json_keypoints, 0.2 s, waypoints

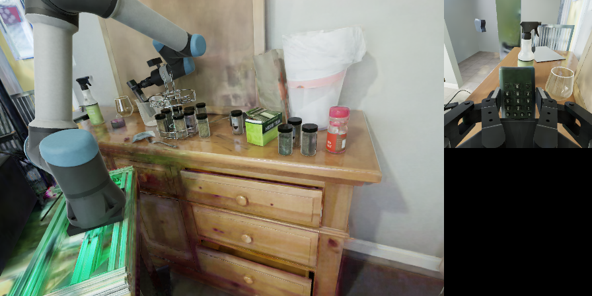R 170 561 185, -83 48 -27, 50 87 0, 45. Camera 224 -609 355, 24 86 -44, 94 -32 -12
{"arm": {"points": [269.9, 503.4, 217.5, 153.7, 532.7, 184.6, 185.8, 588.9, 184.7]}}

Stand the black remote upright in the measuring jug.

{"arm": {"points": [268.0, 503.3, 208.0, 161.6, 550.2, 175.7, 173.9, 571.4, 175.6]}}
